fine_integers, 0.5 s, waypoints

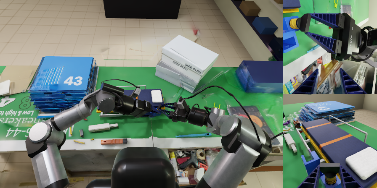R 469 -162 146, 45 87 -19, 89 -46 -1, 33. L 399 -123 197, 7 -86 -50, -10 -50 86, 36. Camera -5 -1 922, 59 -6 -81, -4 -100 4
46902,-16168,14637,-17219,-10408,-14186,3349,39928,-12277,19734,20958,-634,1327,3643

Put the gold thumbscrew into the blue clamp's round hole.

47007,-16182,13982,-17232,-10412,-14196,0,39921,-12276,19754,20956,-625,1313,3519
